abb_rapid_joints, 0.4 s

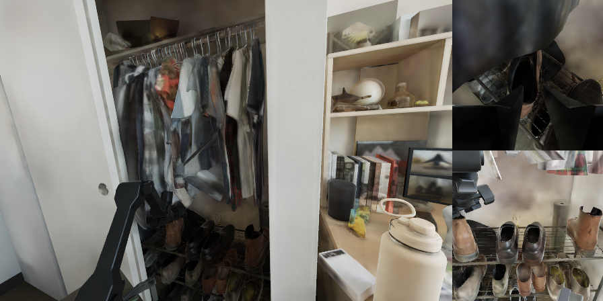R joints 41 140 82 17 -8 -17, 426 395 -60, 48 59 -65, 84 -53 14, 25. Camera -18 -379 467, 78 60 -18, 59 -80 -7
MoveAbsJ [40.5,140.3,81.6,17.3,-7.8,-17.3], vmax, fine, tool0;
g_MoveTo 25.1;

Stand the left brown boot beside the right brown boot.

MoveAbsJ [40.9,153.9,107.4,0.0,-8.0,-18.1], vmax, fine, tool0;
g_MoveTo 26.3;
